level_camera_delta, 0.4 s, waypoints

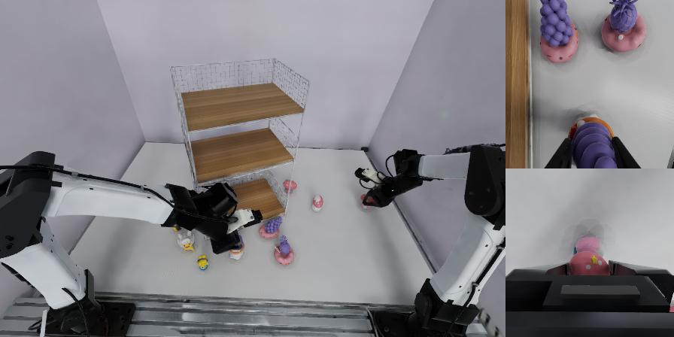R 440 622 546, -25 91 33, -74 4 -67, 39. L -32 587 350, 47 87 17, 32 2 -95, 33. Camera 672, 2 66 75, 100 -2 0

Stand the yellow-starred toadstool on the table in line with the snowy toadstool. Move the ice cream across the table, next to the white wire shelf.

R497511491497498504521 L496511496498502500522
